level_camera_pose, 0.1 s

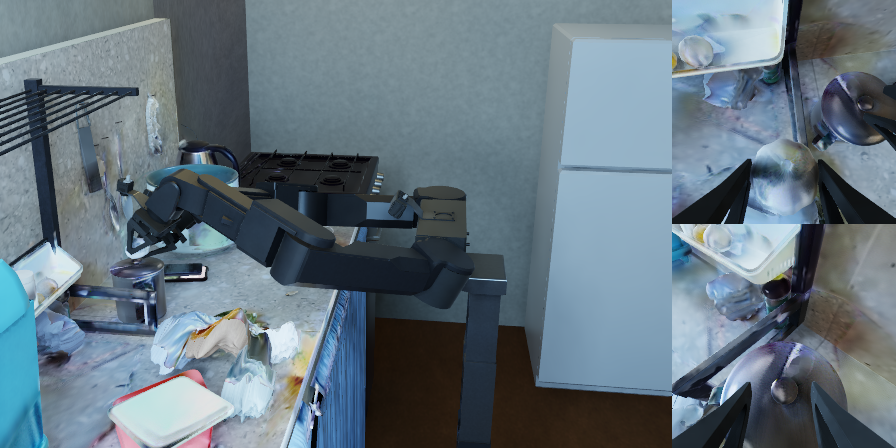R -444 660 1639, -71 52 -48, -56 0 83, 46. L -411 591 1497, -59 79 17, 28 0 96, 50. Base. Camera 822, 0 34 94, 100 0 0
R389665660429552452444500583046 L397648624441579517528500596050 B500500500

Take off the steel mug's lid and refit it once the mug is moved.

R388666660429551452445500583045 L397648624442579517528500596007
